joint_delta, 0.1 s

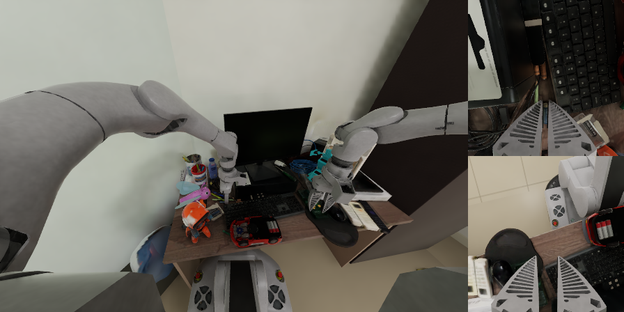R joints 69 -72 -159 -115 -18 40 58, 230 -329 148, 0 0 -100, 20 98 0, 39. L joints -31 2 141 -74 -71 39 -35, 373 68 20, 0 6 -100, -100 2 0, 8. Base. Camera -117 25 645, 84 0 -54, -1 -100 -1

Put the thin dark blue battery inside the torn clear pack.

R500500500500500500500501 L472510493466483518505492 B500500500
